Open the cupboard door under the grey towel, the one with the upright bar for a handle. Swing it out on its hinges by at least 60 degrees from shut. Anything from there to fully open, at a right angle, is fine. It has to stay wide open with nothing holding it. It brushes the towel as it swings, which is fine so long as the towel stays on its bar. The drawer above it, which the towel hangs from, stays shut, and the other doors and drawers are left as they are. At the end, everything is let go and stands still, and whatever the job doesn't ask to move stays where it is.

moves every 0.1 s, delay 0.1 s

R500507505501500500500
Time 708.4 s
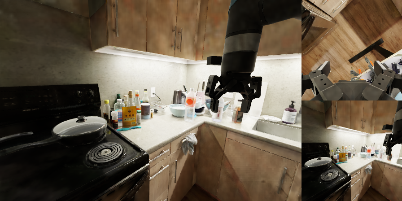C511 R558526335499600501600501507085

R501514509502501500500
R502532520505502499500
R503544527507503499500
R503557536509503499500
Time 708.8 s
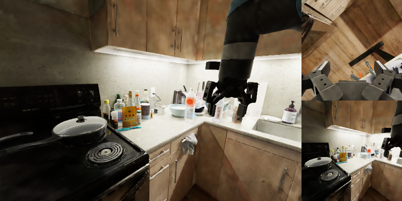C511 R558535342500600507600500505085

R504561539509504499500
R504565541509504499500
R505566540509504499500
R504566540510504499500
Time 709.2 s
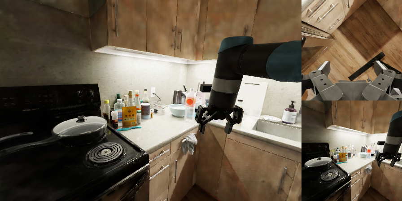C511 R559556357501598519600499500085

R505566540510504498500
R504565540510504498500
R505565539509504499500
R505566539509504499500
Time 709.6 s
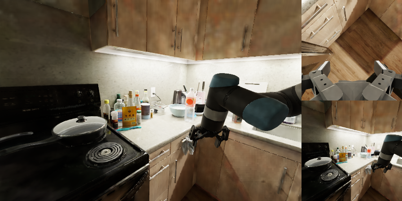C511 R560579372503595532600498495085

R505566539509504499500
R505566539509504498500
R505565538509504499500
R506566538509504499500
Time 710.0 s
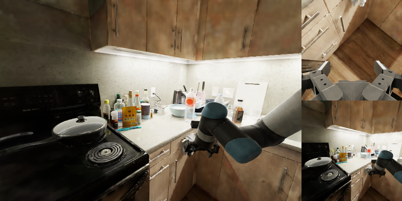C511 R561602387506590544600498490085

R505565539510504499500
R505565539510504499500
R505565539510504499500
R505565539509504499500
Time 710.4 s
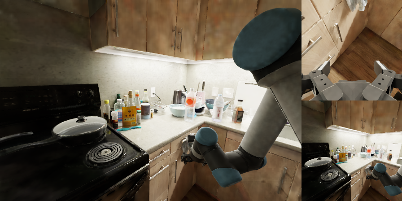C511 R562625401509583555599499486085

R505565540509504498500
R505562538509504499500
R505560536509504499500
R504552531508503499500
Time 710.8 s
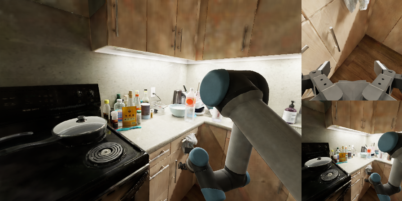C511 R563647416513576564598500481085

R504546527507503499500
R503532518504502499500
R503523512503502500500
R502511504
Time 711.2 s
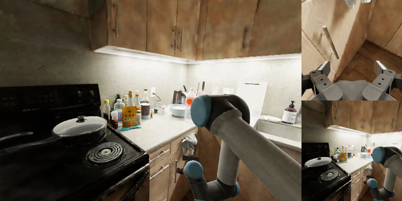C511 R564659424515571569598500478085

R502506500
R502502498
R502502498
R502502499
R501502498
R501502499
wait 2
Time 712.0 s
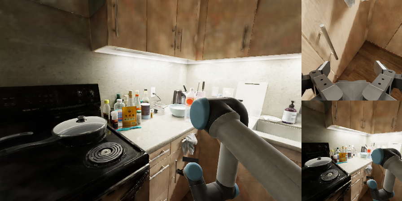C511 R564661424516570569597501478085

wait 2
R497505503
R495510508
R489521518
R485529525
R483535532
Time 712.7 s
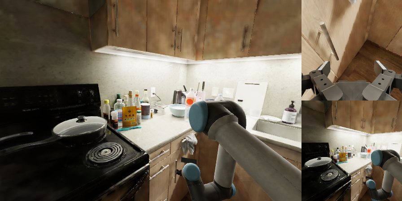C511 R561669431516571569597500478085

R484537535
R489534536500501500500
R493531535
R500522530
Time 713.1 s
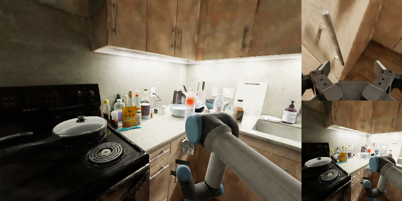C511 R557679443516571569597500477085

R505517526
R509510519
R510507516
R508503510
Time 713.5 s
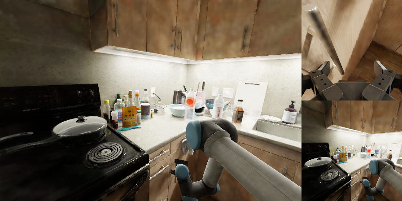C511 R560684450516571569597500477085

R506502507
R503501503
R501500502
hold
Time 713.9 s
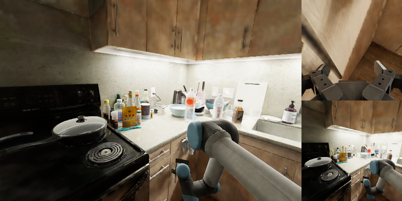C511 R561685452516571569597500477085

hold
R503499498499498500500
R506499496499496500500
R516499489498491500500
R523497486498488500500
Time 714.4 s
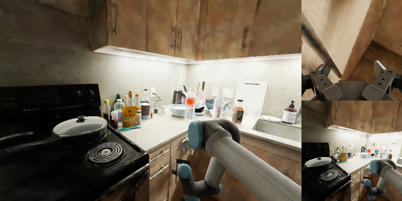C511 R563686450513572568598500481085

R534496481496484500500
R539496480496482500500
R546496479496480500500
R549495481497479500500
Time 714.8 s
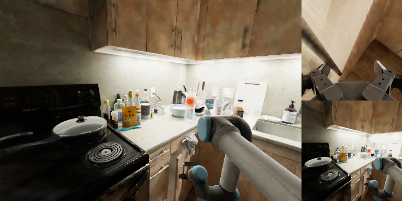C511 R577686441498576565600500503085

R552495484497479500500
R553495486498479500500
R554495489498480499500
R554495491498480499500
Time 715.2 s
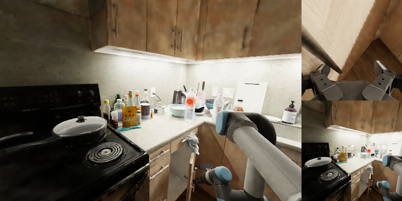C511 R595686435482578559596500529085

R555495495499481499500
R556495498499481499500
R556496502500482499500
R557496504500482499500
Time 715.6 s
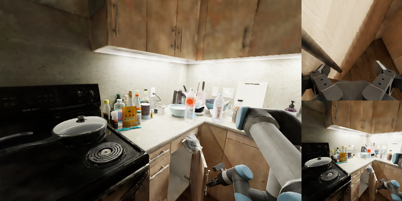C511 R615686433469580551586501551085

R557496507501483500500
R557495510501483500500
R556495514501484500500
R556495517501484500500
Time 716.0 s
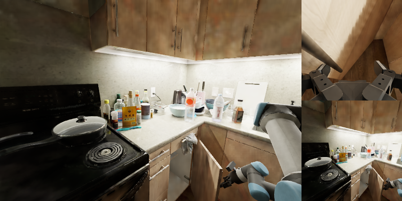C511 R635686435458580543573501568085

R554495520502485500500
R552495521502486500500
R544495521502488500500
R538495520502490500500
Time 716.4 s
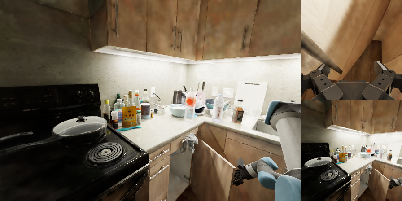C511 R652686441451579536560501580085

R526496515502493501500
R518497510501495501500
R508498505
R504499503
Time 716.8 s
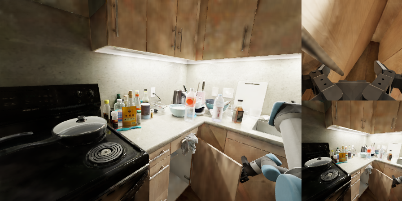C511 R660685445447578533553501585085

hold
hold
R503499497
R504498493
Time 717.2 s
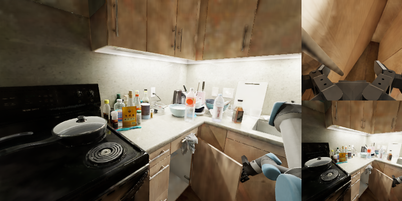C511 R660685445447578533553501585085

R509494485
R512490480
R517481475
R518475473
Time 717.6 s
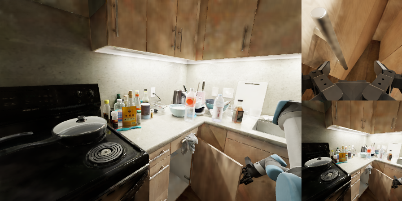C511 R663683438447578533553501585085

R517468475
R516466478
R511471486
R509477491
